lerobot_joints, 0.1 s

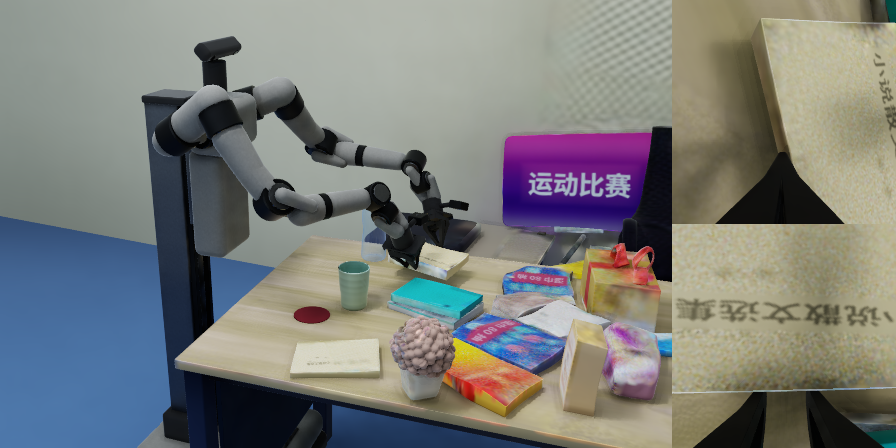R joints -32 0 -54 -78 -2 54 -35, 475 149 58, 15 45 -88, 96 -26 3, 25. L joints -17 43 -8 -86 26 54 -48, 521 296 67, 34 -53 -78, -43 -83 37, 0. Camera 921 -1649 847, -33 88 -34, 94 35 0
{"right_j1.pos": -32.4, "right_j2.pos": -0.3, "right_j3.pos": -53.9, "right_j4.pos": -77.8, "right_j5.pos": -2.0, "right_j6.pos": 54.2, "right_j7.pos": -35.3, "right_grip.pos": 27, "left_j1.pos": -17.4, "left_j2.pos": 42.7, "left_j3.pos": -8.1, "left_j4.pos": -86.3, "left_j5.pos": 26.5, "left_j6.pos": 54.0, "left_j7.pos": -48.2, "left_grip.pos": 0}

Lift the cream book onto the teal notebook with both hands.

{"right_j1.pos": -36.1, "right_j2.pos": 5.1, "right_j3.pos": -51.2, "right_j4.pos": -82.8, "right_j5.pos": 0.3, "right_j6.pos": 52.0, "right_j7.pos": -40.0, "right_grip.pos": 27, "left_j1.pos": -19.9, "left_j2.pos": 36.3, "left_j3.pos": -10.0, "left_j4.pos": -88.5, "left_j5.pos": 28.2, "left_j6.pos": 59.9, "left_j7.pos": -44.7, "left_grip.pos": 0}
